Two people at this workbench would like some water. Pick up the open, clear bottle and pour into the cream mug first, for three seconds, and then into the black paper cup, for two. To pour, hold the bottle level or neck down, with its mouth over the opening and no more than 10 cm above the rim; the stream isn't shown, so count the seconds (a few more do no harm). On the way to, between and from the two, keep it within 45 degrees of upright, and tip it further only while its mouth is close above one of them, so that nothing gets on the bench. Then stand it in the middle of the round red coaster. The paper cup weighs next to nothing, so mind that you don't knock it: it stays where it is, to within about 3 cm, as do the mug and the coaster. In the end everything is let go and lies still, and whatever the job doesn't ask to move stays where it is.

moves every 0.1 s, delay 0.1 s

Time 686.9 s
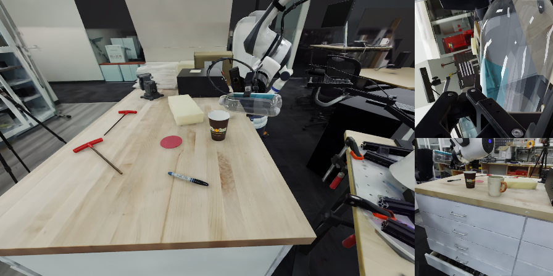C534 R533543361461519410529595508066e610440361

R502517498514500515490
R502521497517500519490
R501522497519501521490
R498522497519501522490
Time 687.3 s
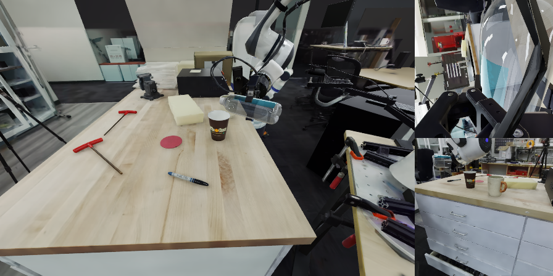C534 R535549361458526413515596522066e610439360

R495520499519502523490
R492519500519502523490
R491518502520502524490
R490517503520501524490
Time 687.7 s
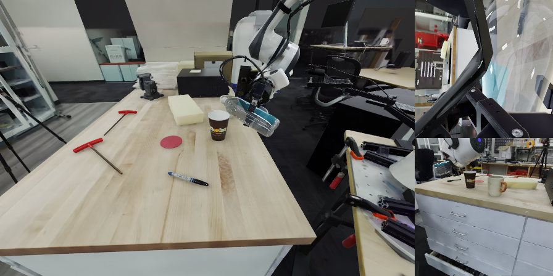C534 R534555361452533419494591540066e611437359

R489514504520501523490
R488513505520501523490
R487510505519502523490
R488508506519502523490
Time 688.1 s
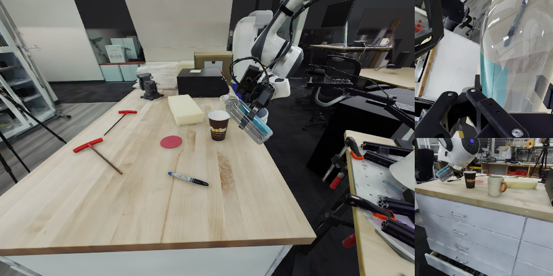C534 R532560363444536425475578557066e611437358

R489504505518501522490
R491501504517501521490
R491489496515499521490
R492478489514497522490
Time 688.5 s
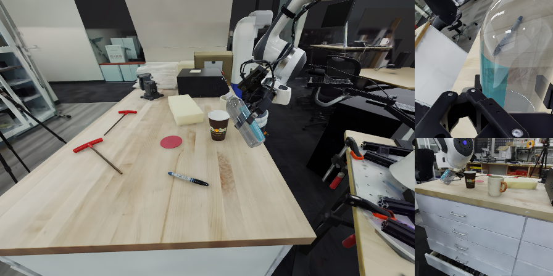C534 R530560362438535430457559568066e612435357

R482468485513496522490
R472462483512495521490
R461465488510496519490
R455471492509496517490
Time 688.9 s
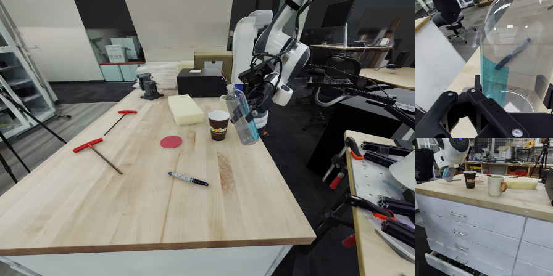C534 R524552358436532430445543571066e613433354

R451478497508496515490
R458487501506497511490
R455493506505498510490
R450498510505498510490
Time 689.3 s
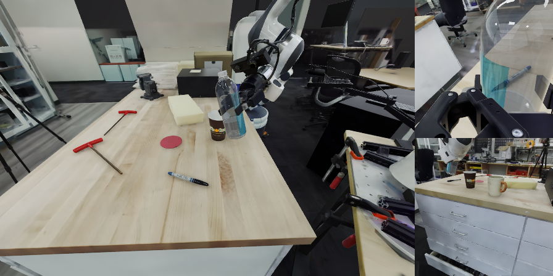C534 R514545356436530429437532570066e612432352

R443501513505497510490
R450505512504498508490
R447509515504498508490
R446511517504497508490
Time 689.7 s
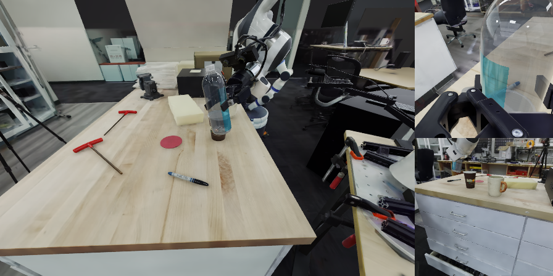C534 R503542358437529428432523570066e608435353

R442511520504497509490
R450512518503497508490
R450515519503496507490
R449518520503496507490
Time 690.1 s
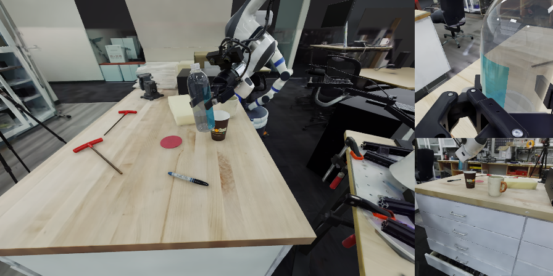C534 R491542362437528428429516569066e603442357

R446520522504495507490
R454519519503495506490
R454524519503495506490
R453527519503494506490
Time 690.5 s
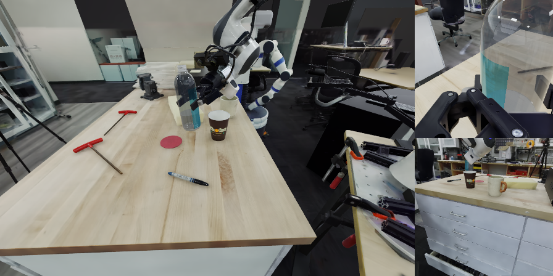C534 R480545366438528427426509566066e597451361

R449530520503494506490
R457527516501495505490
R459532514500494505490
R462538513500492504490
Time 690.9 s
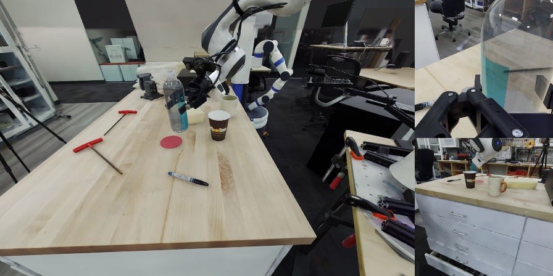C534 R468551371440529425422501563066e590464364

R467534511499493504490
R475536508498494503490
R482536506498495502490
R489532504497496501490
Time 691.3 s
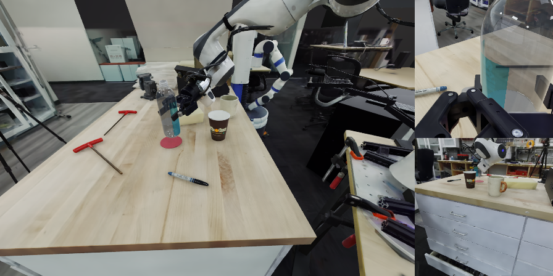C534 R463558372443528423419498559066e586475366

R492527503497498500490
R494520502497498500490
R495513501497498500490
R496509501497498500490
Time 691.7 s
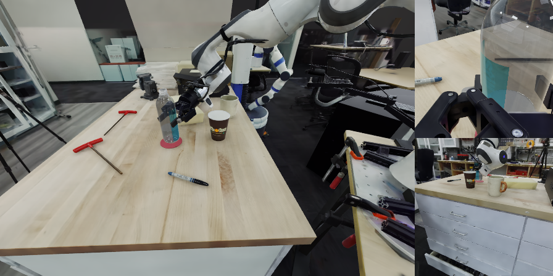C534 R461563373444528422419498558066e585482367

R497507500497499500490
R498508500
R499508499497499500490
R498510500
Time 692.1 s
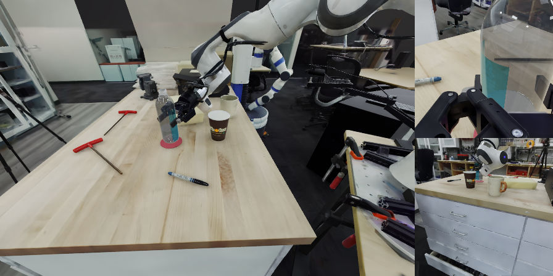C534 R461564373444528422418499558066e584484367

R497510501
R497506503499500501522
R498506503500500500522
R504503511501501500522
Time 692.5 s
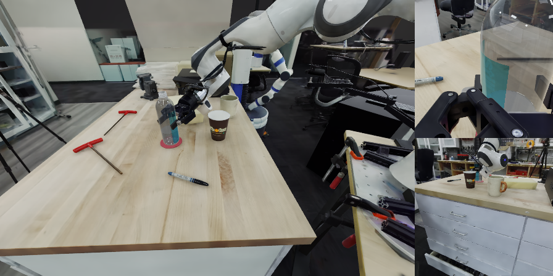C534 R461565373445526421418500557073e584487367

R509498519501501500515
R520485533501501500506
R529473544
R534464548
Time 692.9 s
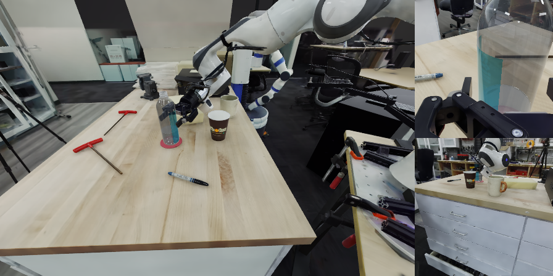C534 R464563379445526421418500557088e586487370

R535458548
R525468531
R516481515
R508494502
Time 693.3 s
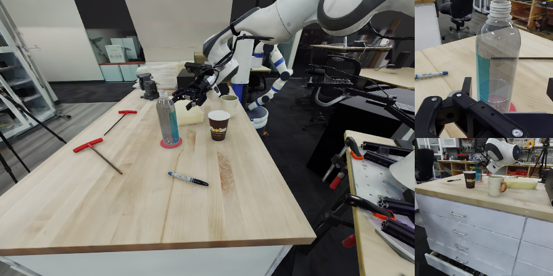C534 R472553392444525421418499558088e591483374

R505501496
R504502495
R505501497
R505501498
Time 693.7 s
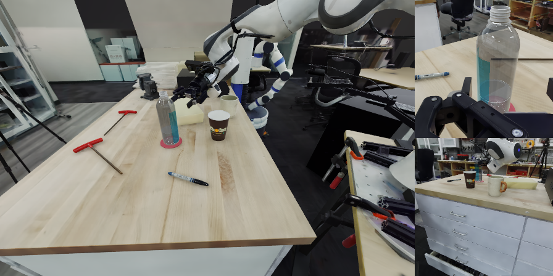C534 R472553391445525421418500557088e591482374

R504500500
R503499500
hold
hold
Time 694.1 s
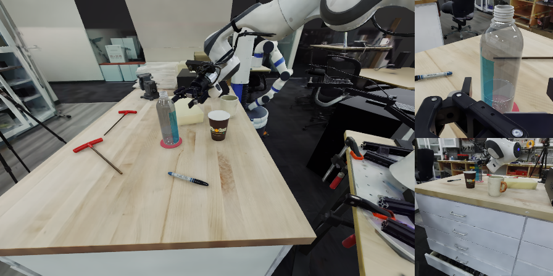C534 R473552390445526421418501557088e591480374

R498502500
R497503501
R498503501
R498502501
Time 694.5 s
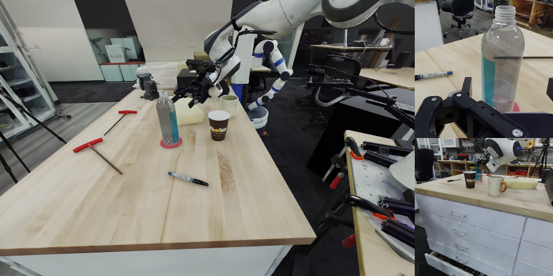C534 R473552390445527421418500557088e591479373

R498501501
R498500501
hold
hold
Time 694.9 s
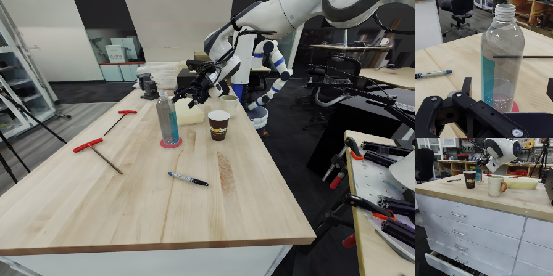C534 R473553390445527421418500558088e591479373

hold
hold
hold
hold
